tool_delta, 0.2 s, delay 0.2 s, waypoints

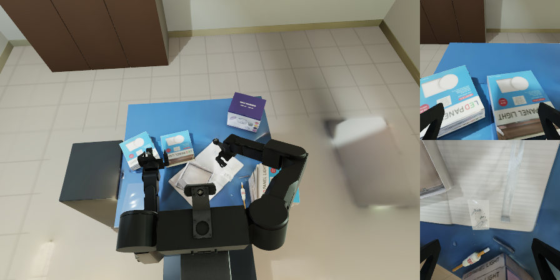R 82 1209 571, -6 99 -11, 65 12 75, 99. L -295 1102 564, -8 36 93, 100 0 9, 99. Camera 1330, -1 87 50, 100 1 0

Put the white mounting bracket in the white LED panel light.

R529510547497482505499 L498501500500500500500
